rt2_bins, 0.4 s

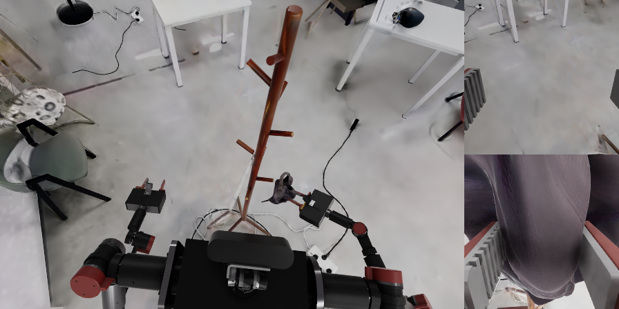R 387 -228 925, 50 80 -34, 85 -52 4, 37. L 387 407 938, 92 0 -40, -1 -100 -2, 70. Camera -36 40 2012, 49 2 -87, 9 -100 3

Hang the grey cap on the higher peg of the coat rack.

0 121 109 209 128 128 128 146 128 128 128 128 128 128 0
